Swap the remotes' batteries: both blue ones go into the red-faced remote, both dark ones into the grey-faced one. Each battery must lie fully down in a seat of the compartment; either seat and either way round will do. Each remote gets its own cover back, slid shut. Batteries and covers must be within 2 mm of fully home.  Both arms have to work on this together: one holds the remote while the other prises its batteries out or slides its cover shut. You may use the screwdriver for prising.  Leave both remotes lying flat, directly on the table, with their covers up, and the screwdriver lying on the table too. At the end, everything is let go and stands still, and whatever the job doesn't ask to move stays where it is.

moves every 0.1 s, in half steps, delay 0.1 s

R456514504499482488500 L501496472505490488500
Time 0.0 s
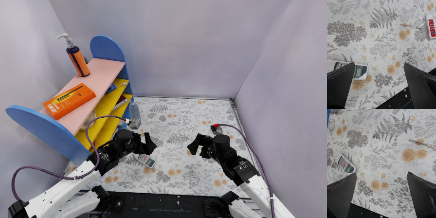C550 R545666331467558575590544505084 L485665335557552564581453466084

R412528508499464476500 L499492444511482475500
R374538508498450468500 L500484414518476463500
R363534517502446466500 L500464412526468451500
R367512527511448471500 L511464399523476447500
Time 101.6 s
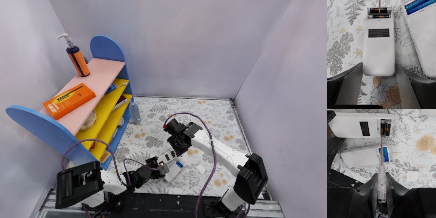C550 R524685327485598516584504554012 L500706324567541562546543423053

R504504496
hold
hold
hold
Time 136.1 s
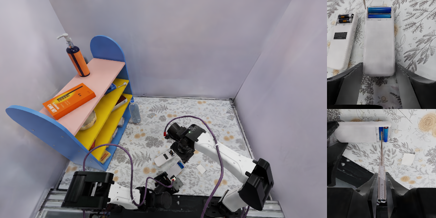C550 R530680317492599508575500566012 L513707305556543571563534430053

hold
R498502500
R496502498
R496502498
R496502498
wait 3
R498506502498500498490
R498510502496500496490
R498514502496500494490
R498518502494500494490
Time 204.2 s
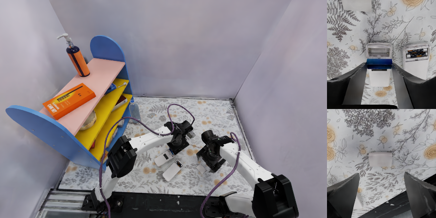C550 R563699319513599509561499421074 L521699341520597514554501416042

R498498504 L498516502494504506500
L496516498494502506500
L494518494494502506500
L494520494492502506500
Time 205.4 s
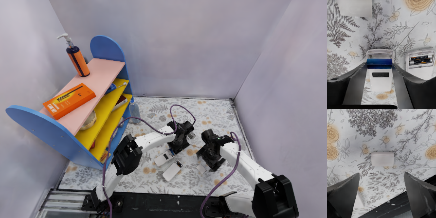C550 R563699319512599509561500421074 L521704341516598511553500415042

hold
hold
hold
hold
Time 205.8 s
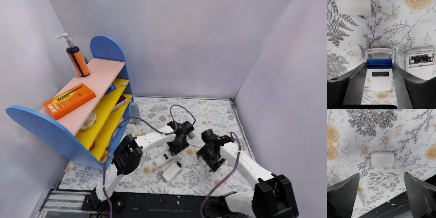C550 R563699319513599509561500421074 L520704341516598510553500415042

hold
L500504500
L500510500
L498514500498500502500
L498518498
L498522498
L498520498498500504500
L498520498
L496524498498500504500
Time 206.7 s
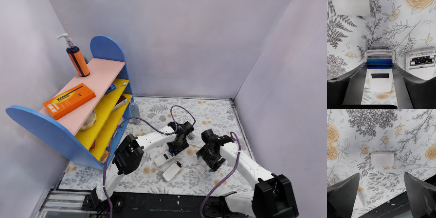C550 R563699319513599509561500421074 L520706341514599508553500415042

L498518498
L498510500
L500508500
L500506500
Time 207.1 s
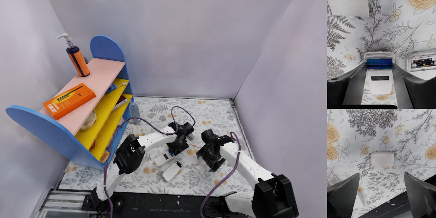C550 R563699319513599509561500421074 L520708341513599508553500415042

L500506500
L500506500
L500506500
L500506500
L500506500
L500506500
L498506500
L498506500
L498504500
L498504498
L498504498
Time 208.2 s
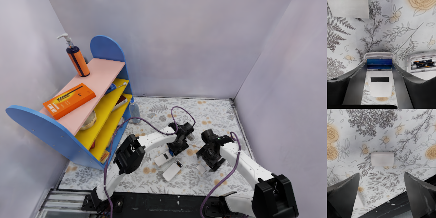C550 R563699319512599509561500421074 L520708341513599508553500415042

L498502498
L498502498500500502514
L498502498500500502508
L498502498498500500506
hold
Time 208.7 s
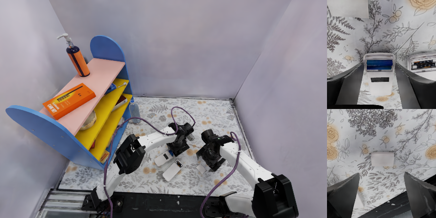C550 R563699319512599509561500421074 L520709341513599508553500415052

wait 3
L500490500502500500500
L500482502502500498500
L502474502504500496500
L504466502504500494500
L494468496496500508500
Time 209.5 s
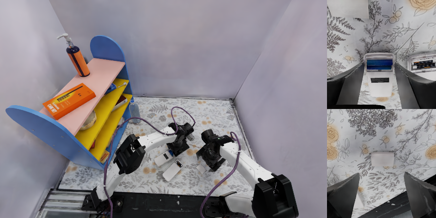C550 R563699319512599509561500421074 L520709341513599508553500415051

L488468491489500521500
L488470493489500521500
L490484492489500519500
L485492487489500517500
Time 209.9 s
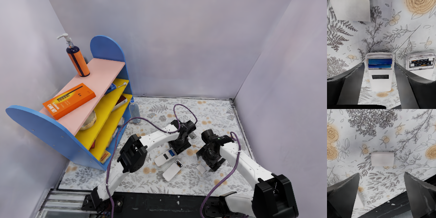C550 R563699319512599509561500421074 L521706342510599505553499415051

L498486496493500512500
L506484502496500508500
L508484502496500508500
L502484498496500508500
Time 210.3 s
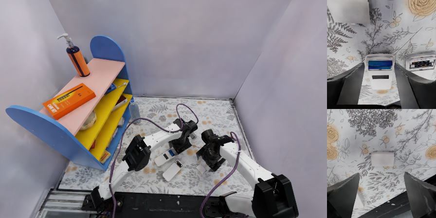C550 R563699319512599509561500421074 L523707342505600502553499415051

L496484494498500506500
L490484490498500506500
L492482490
L494482492
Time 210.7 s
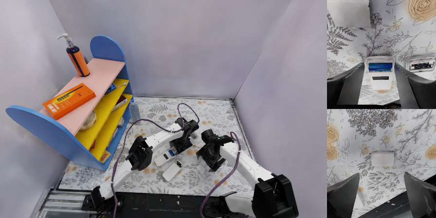C550 R563699319512599509561500421074 L523707343503600500553499415051

L496482494
L498482498
L500484500
L502490500
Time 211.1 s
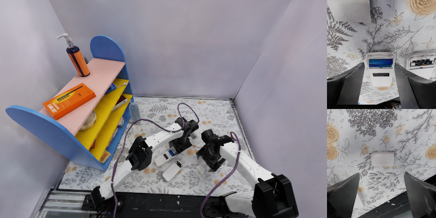C550 R563699319512599509561500421074 L522706342501600500553499415051

L502494500
L502494500
L504494500
L504494500
L504494500
L502494502
L502496502
L502496502
L502496502
L502496502
L500496502
L500496502
L500496500
L500496500
L500496500
hold
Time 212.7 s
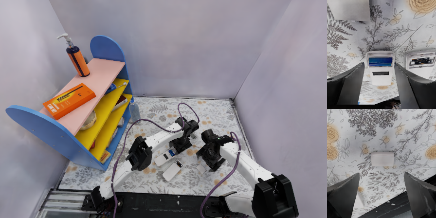C550 R563699319512599509561500421074 L522705342501600500553500415051

hold
hold
hold
hold
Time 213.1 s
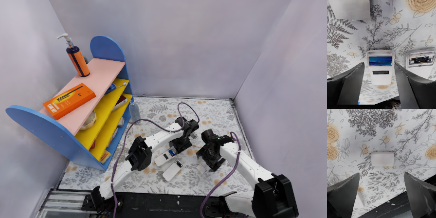C550 R563699319512599509561500421074 L522705342501600500553500415051

hold
L500502498500500500470
L500502498500500500470
L500502498500500500479
hold
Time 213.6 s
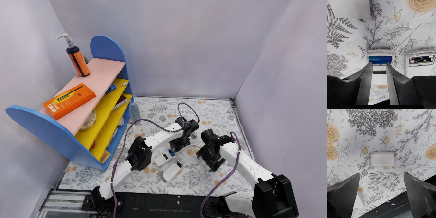C550 R563699319512599509561500421074 L521705342501600500553500415021

hold
hold
hold
L500508500498500502500
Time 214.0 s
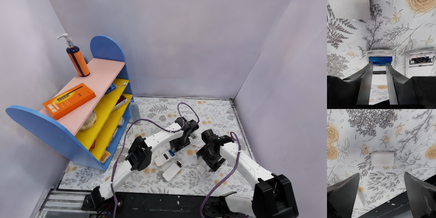C550 R563699319512599509561500421074 L522705342501600500553500415021

L498516500496500504500
L496522498496500506500
L496528498496500506500
L496532496494502508500
L494538496494500508500
L494544496492500510500
L492548494492500510500
L492548494492500510500
L492542494492502510500
L494540496492500510500
